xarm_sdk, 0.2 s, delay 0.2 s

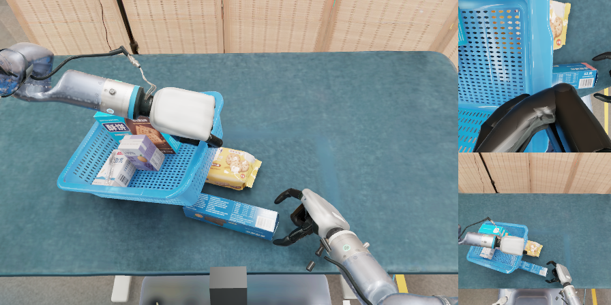R 266 -95 53, 4 88 -47, 99 -9 -9, 86, tips -25 78 133, -33 149 136, -34 78 86, -46 79 69, -62 78 62. L 369 61 187, -13 -15 -98, -27 -95 18, 8, tips 16 99 105, 38 113 129, 37 79 83, 48 81 66, 63 82 57. Camera 1 -6 694, 57 3 -82, 3 -100 -1
right.set_servo_cartesian([265.9, -94.8, 53.2, -168.8, -61.6, 74.7])
right.set_gripper_position(731)
right.move_thumb(-25.0, 77.5, 132.9)
right.move_index(-32.9, 148.9, 135.7)
right.move_middle(-34.5, 78.1, 85.5)
right.move_ring(-46.5, 79.0, 69.4)
right.move_little(-61.9, 78.2, 62.0)
left.set_servo_cartesian([369.4, 60.9, 187.2, 169.6, 4.5, -16.5])
left.set_gripper_position(66)
left.move_thumb(15.6, 98.5, 104.7)
left.move_index(38.0, 112.7, 128.9)
left.move_middle(37.3, 79.0, 83.1)
left.move_ring(47.7, 81.0, 65.6)
left.move_little(63.1, 81.5, 57.0)

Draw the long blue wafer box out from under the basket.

right.set_servo_cartesian([273.1, -72.0, 36.1, -168.7, -61.4, 73.3])
right.set_gripper_position(372)
right.move_thumb(-22.5, 86.3, 126.0)
right.move_index(-33.9, 137.2, 136.5)
left.set_gripper_position(0)
left.move_thumb(15.9, 98.3, 105.5)
